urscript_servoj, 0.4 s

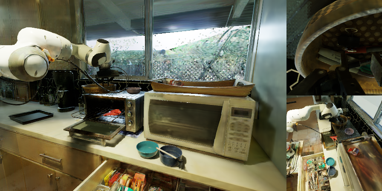R joints -1 33 13 -62 17 125 -49, 826 180 324, 43 41 -80, -75 66 -6, 34. Camera 37 -594 433, 86 48 -18, 49 -87 0
servoj([-0.0152, 0.5770, 0.2230, -1.0749, 0.2919, 2.1819, -0.8488])
rq_move(157)

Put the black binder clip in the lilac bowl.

servoj([0.0368, 0.6129, 0.1829, -1.0696, 0.2402, 2.2447, -0.7562])
rq_move(158)
